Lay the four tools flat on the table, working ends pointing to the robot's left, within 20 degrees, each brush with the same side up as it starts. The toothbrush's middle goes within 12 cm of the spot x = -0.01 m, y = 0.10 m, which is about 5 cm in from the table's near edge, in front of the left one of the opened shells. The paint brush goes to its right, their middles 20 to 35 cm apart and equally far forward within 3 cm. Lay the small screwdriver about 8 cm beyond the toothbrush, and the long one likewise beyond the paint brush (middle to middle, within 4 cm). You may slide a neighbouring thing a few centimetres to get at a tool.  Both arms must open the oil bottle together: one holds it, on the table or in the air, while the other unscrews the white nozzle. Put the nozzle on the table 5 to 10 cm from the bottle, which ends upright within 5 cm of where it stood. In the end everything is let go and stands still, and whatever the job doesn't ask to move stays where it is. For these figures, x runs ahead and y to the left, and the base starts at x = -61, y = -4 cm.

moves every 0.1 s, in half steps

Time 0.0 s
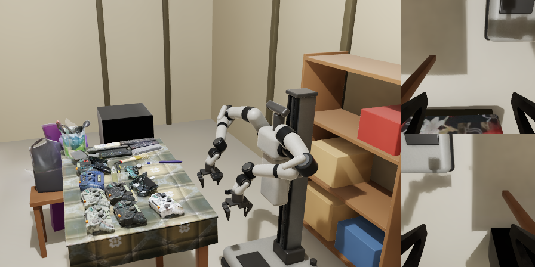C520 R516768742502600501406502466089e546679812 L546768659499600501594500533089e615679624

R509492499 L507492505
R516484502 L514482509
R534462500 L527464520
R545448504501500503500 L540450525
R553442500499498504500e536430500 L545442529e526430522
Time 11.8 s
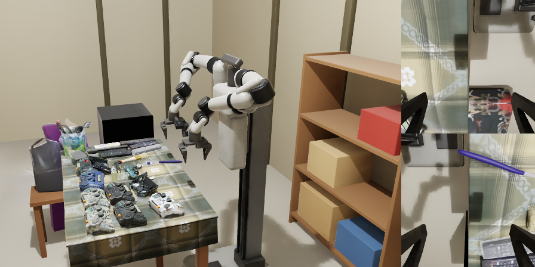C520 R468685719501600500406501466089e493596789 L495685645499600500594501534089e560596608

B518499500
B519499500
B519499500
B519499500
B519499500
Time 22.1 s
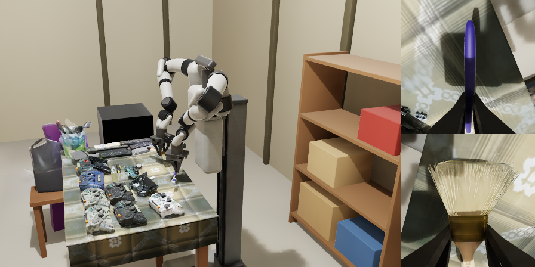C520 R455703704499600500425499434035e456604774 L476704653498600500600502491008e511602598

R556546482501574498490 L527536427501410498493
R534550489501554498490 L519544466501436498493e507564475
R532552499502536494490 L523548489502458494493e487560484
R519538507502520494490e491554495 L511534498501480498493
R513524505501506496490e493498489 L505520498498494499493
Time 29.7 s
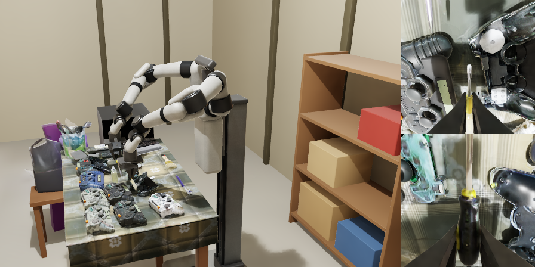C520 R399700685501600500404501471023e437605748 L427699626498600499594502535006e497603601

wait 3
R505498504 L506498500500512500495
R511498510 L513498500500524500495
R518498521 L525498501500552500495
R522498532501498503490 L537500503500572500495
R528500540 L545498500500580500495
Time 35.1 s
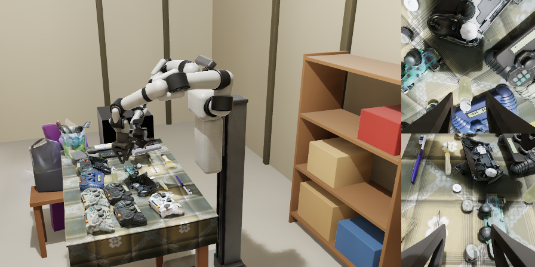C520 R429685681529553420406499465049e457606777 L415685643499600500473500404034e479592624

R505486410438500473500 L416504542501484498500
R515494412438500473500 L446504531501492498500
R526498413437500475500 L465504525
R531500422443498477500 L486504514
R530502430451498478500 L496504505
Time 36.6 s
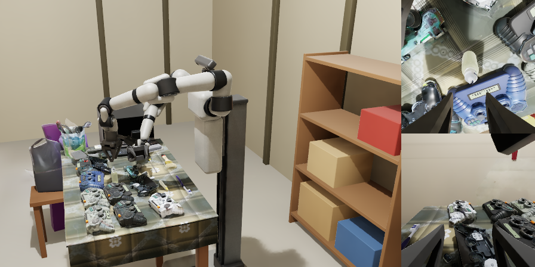C520 R435684655533483407406501466051e443644765 L404685649500600500479500402034e469598633

hold
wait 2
L498508499
L498516499
L495536496
L494548493
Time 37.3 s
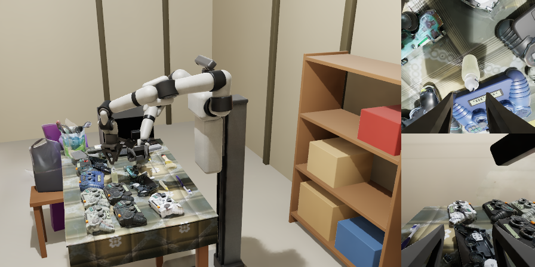C520 R435684655533483407406501466051e443644765 L404690649501600500478501402034e468601632

L495552496
L496546499
L497530497
L498518495
L496506494
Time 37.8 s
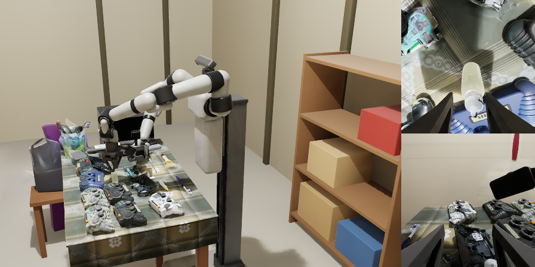C520 R435684655533483407406501466051e443644765 L404698649501600501479502402034e466606632

L496502494
L496500494497498501473
L496500494497498501473
L496500494497500501486
L498502493497500501491
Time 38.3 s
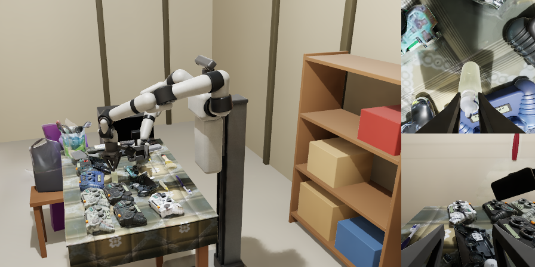C520 R435684655533483407406501466051e443644765 L404698649501600501479501402018e466606632

L500484496499498502491
L500466496499498502491
L507434494
L509402493
L542406485
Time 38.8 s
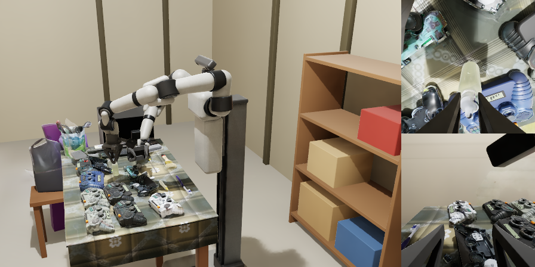C520 R435684655533483407406501466051e443644765 L407687650501600502479502402018e471598631

L570426483
L596446476
L601450473
L591458497
L574466519
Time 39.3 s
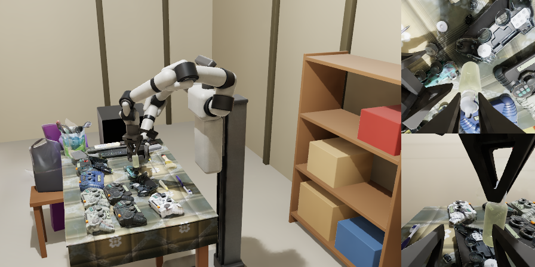C520 R435684655533483407406501466051e443644765 L431677648502600501480502402018e489581624

L541478545
L513484556e505484515
L494490540e491494512
L494494534
L494496517
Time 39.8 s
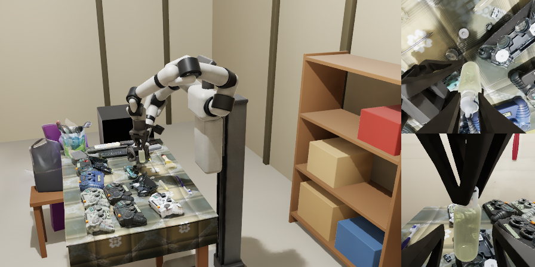C520 R435684655533483407406501466051e443644765 L435676657502600501480501402018e491578627

L495494507
L495492502
L495492502
L495492502
L495492502
L496494500
L496494500
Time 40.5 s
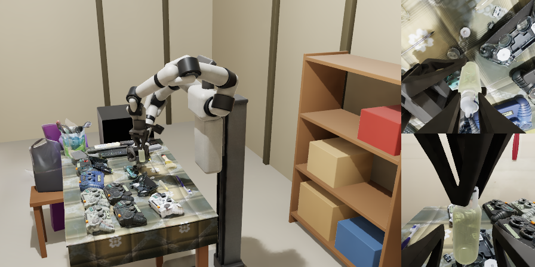C520 R435684655533483407406501466051e443644765 L435675658501600501479501402018e491578627

L498496499
L498496499
hold
hold
R502498501500500500485
R502498501500498500485
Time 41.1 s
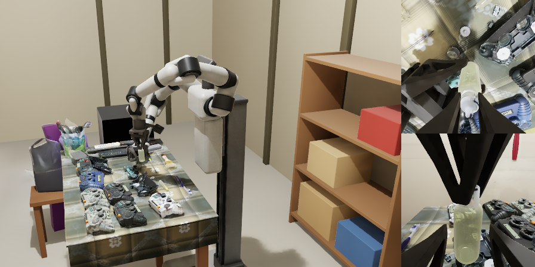C520 R435684655534483407406501466040e443644765 L435675658501600501479501402018e491577627

R502500501500500500468
R500500500500500500477
R500500500500500500487
R500498500500500500488
R500498500500500500488
R500498500500500500488
L500498500500488500490
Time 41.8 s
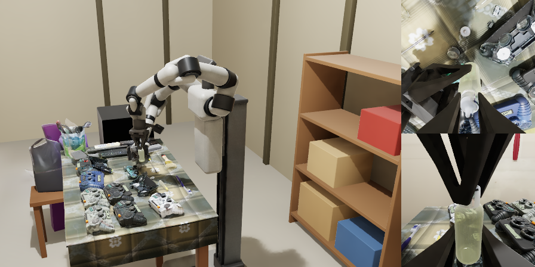C520 R435683655534483408406501465025e443644765 L435675658501600501481501402018e491577627

L500498500500474500490
L497498501500448500490
L498498499500426500490
L499496502500416500490
L500496500497412501490
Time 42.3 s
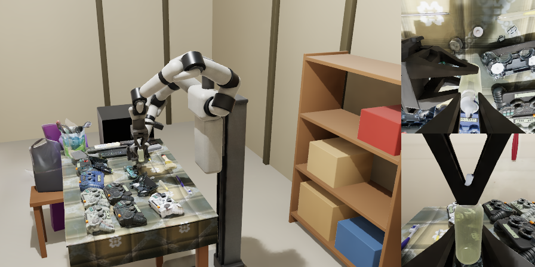C520 R434683655533483407406501466025e443644765 L434675658501600501539501408018e496573631

L503496499498412499490
L503496499500412500490e526490488
L503496499500412500490e521494484
L505498498502410501490
L504500500502414501490
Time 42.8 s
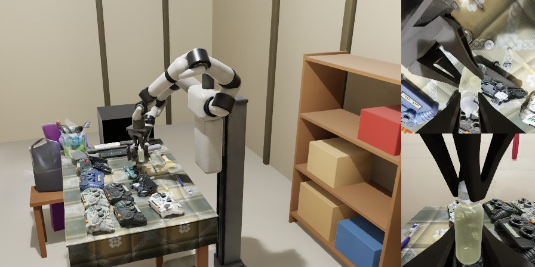C520 R435684655533483407406501466025e443644765 L434674659500600501594500467018e500571631

L503500499500418500490
L503502499498442499490
L503504499498464499490
L503500499500484500490e495504490
L503496499e502502488
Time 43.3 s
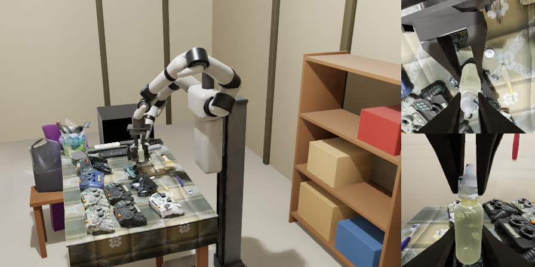C520 R435684655533483407406501466025e443644765 L433673659499600500600501505017e499570633

L503494499
L503492499
L503496499
hold
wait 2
L503492499
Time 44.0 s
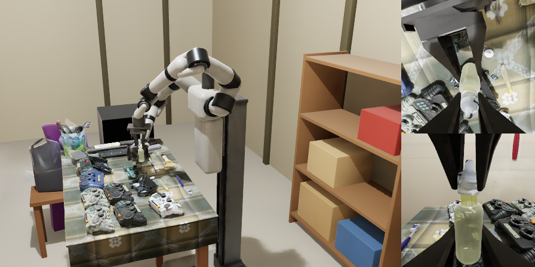C520 R435684655534483407406501466025e443644765 L433672659500600501600500505017e499570632

L500484500
L477476504
L453472511
L415488518
L397514526
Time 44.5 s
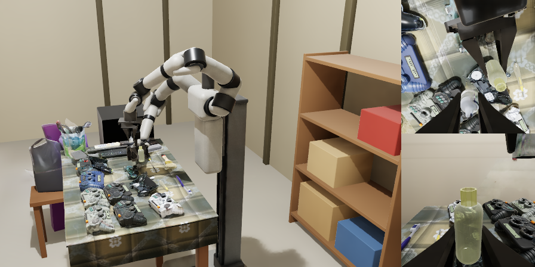C520 R435684655534483407406501466025e443644765 L420666660497600500600503506017e494572634

L397548530
L407566532
L440596525e413580504
L466614522e427584495
L493632514
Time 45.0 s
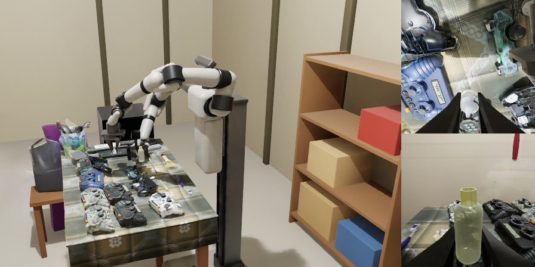C520 R435684655534483407406501466025e443644765 L402682665498600501600502505017e475587637

L500634506
L508620503
L505604504
L502572505
L504554506
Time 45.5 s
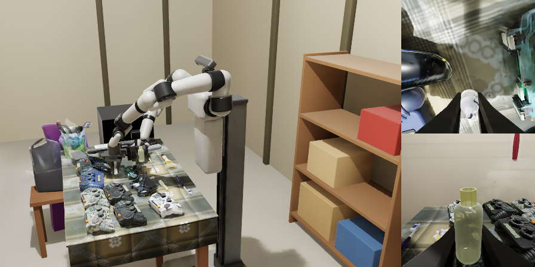C520 R435684655534483407406501466025e443644765 L402709665499600501600501506017e466604637

L502530505
L503518503
L502510501
L500506500
L501506503500500500517
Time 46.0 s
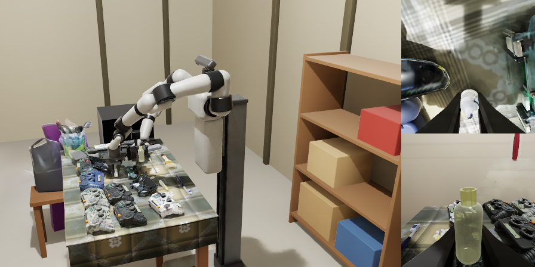C520 R435684655534483407406501466025e443644765 L402712665499600501600501506019e465606637

L501504503500500500517
L501504503500500500513
hold
Le501506492
Le501506492
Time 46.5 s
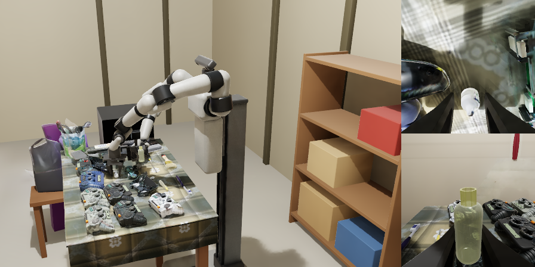C520 R435684655534483407406501466025e443644765 L402713665499600500600501505032e465607637

L503498503
hold
hold
hold
hold
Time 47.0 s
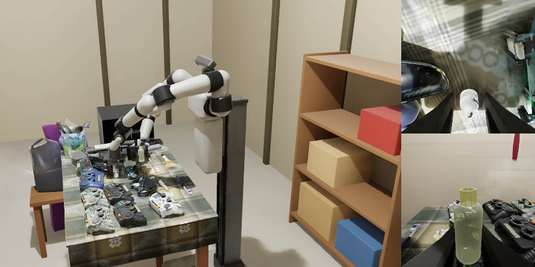C520 R435684655534483407406501466025e443644765 L402713665499600501600501506032e465607636

hold
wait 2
L500482500
L500464500
L498422499500502500500
L494386498
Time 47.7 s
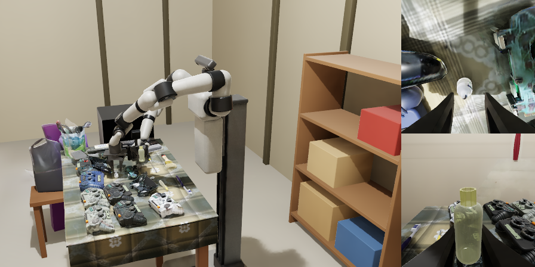C520 R435683655534483408406500465025e443644765 L403707665501600501600499505032e466603635

L492366499499508502500
L494366498499514502500
L515376493499518502500e556426482
L535386487499520504500e567430474
L568412478499522502500
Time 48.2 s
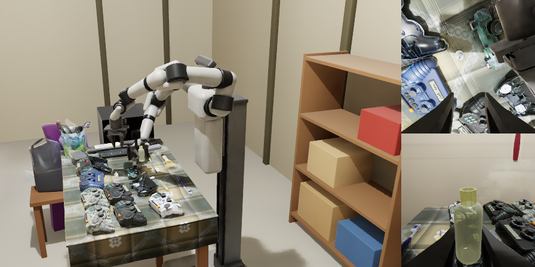C520 R435683655534483408406500465025e443644765 L409674665501600501600500490032e481583632

L590428471499520502500
L604458468497518501500
L605476469499518502500
L577488477501514503500
L547490483500508504500
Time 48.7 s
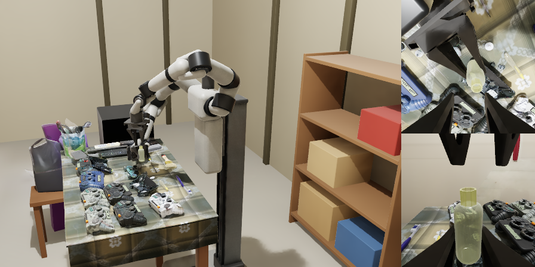C520 R435683655534483408406500465025e443644765 L432667659501600501597499475032e502572626

L516492491
L507498498e507500492
Le498502493
hold
hold
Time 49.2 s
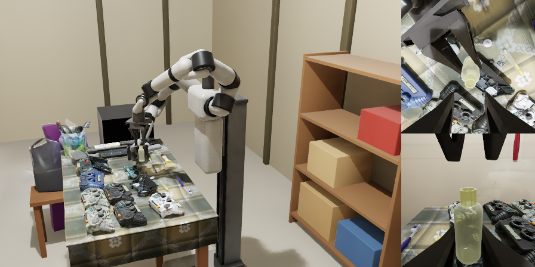C520 R435683655534483408406500465025e443644765 L434667658500600500596500474032e504572625

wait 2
L502510501
L503522503
L503534503
L506544502
L504534501
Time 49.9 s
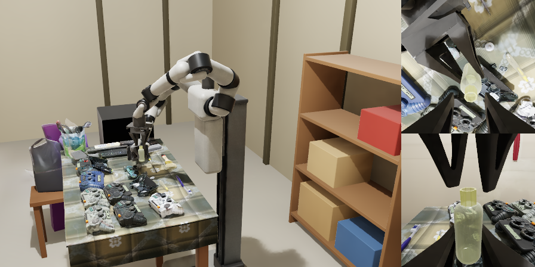C520 R435683655534483408406500465025e443644765 L434673659499600501597501474032e502573624

L502520501
L500508500
L501504498
L501502498498500499468
L501502498498500499468
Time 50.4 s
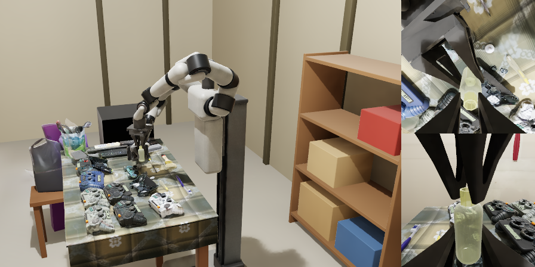C520 R435683655534483408406501466025e443644765 L434674659499600501596501474016e500574624

L501502498498500499482
L498500499500500500488
L498500499500500500488
L500500500500500500488
R502498501500500500526
R502498501500500500526
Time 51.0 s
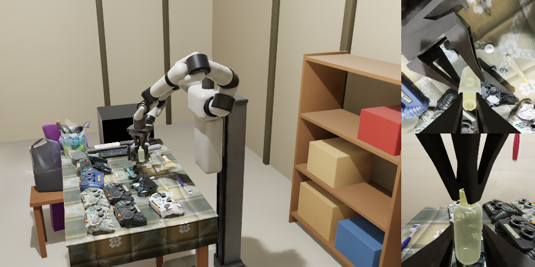C520 R435684655534483407406501466038e443644765 L434675659500600500596500474013e500574624

R500498500499500502519
L497496501
R494500515
R489498530
R479496567 L493498491
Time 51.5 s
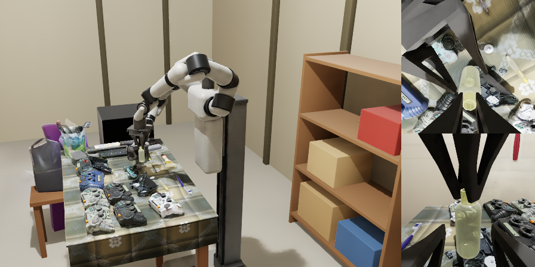C520 R434683659534483408406500465049e444643767 L434675659500600500596500474013e499575624

R470494593 L486500480
R472490605 L459504466
R481486604 L441508457
R490486579 L423514461
R493488553 L417516476
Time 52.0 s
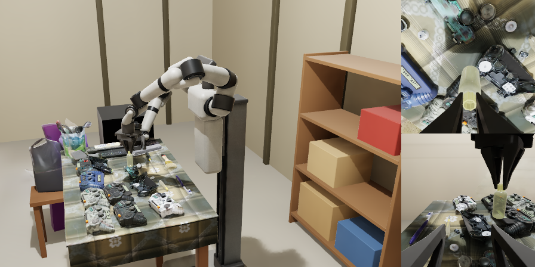C520 R428682680533484407406500466049e450635776 L423677650499600500597501475013e494579622

R502490524 L416520480
R504492508 L421524477
R502496501 L440542484e449556494
R502496501 L458556493e454556492
R502494501 L487574500
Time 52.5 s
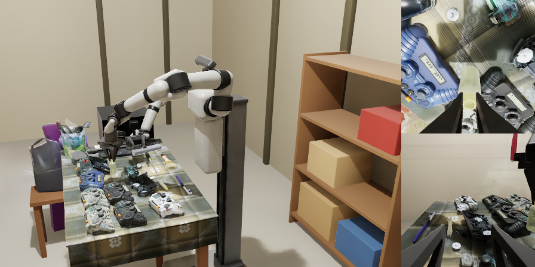C520 R428681683534483407406500466049e451634777 L404687644499600500597501474013e480592622

R502496501 L497574501
R500496500 L499556502
L500544500
L499522497
L499512497
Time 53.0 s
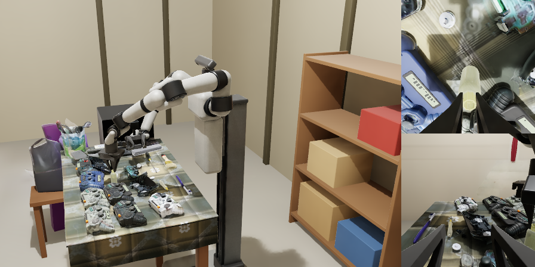C520 R428680683534483407406500466049e451634777 L404698645500600501596501473013e476599621

L499504497
L499502497
L500502496498500499524
L499502497498500499524
L499502497498500499519
hold
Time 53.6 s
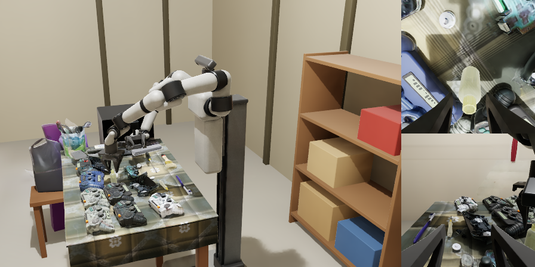C520 R428680683534483408406500466049e451634777 L403698645500600500596500473035e476599622

L501498496
hold
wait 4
L500484500
L500470500
L510446495
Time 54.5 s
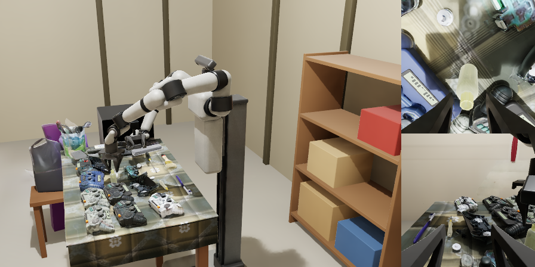C520 R428680683534483408406500466049e451634777 L404696645500600499596499473035e477597621

L521426489
L537422480
L550428474
L546450479
L532466482
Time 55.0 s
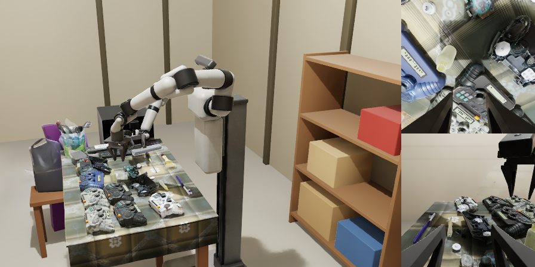C520 R428680683534483408406500466049e451634777 L413681639499600499597500474035e488586618

L515482495
L508492503
L504496506
L504496506
L504496506
L502496505
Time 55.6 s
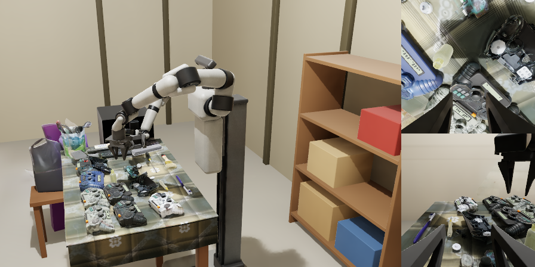C520 R428680683534483408406500466049e451634777 L414680639500600499597500474035e490585618

L501498503
hold
hold
hold
hold
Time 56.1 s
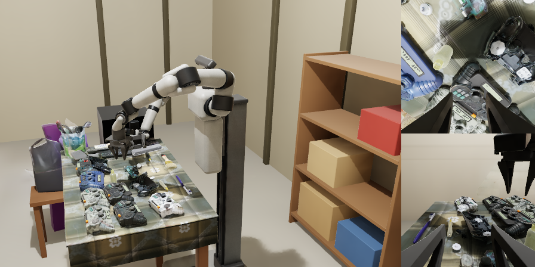C520 R428680683534483408406500466049e451634777 L414680639500600500596500474035e490585618

hold
hold
hold
hold
hold
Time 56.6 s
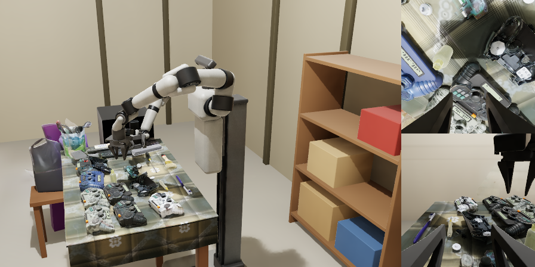C520 R428680683534483408406500466049e451634777 L414680640500600500596500474035e490585618

hold
hold
hold
